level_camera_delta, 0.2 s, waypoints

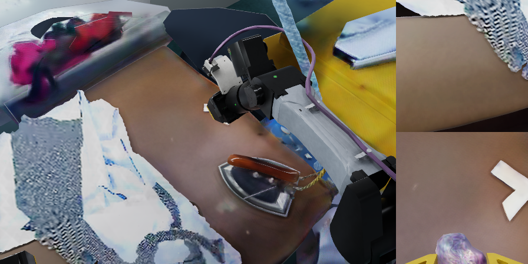R 51 625 511, -37 79 48, 79 0 61, 22. L -282 499 101, -16 88 44, 93 -1 36, 93. Camera 805, 0 82 57, 100 0 0

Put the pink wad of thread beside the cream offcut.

R473490540515505508478 L500500500
